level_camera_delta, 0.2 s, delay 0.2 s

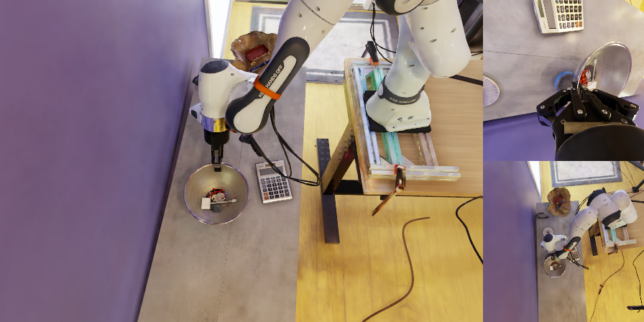R -68 942 472, -2 94 -33, 0 -33 -94, 8. Camera 1058, 1 89 46, 100 -1 0

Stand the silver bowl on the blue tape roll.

R478499550497506498492
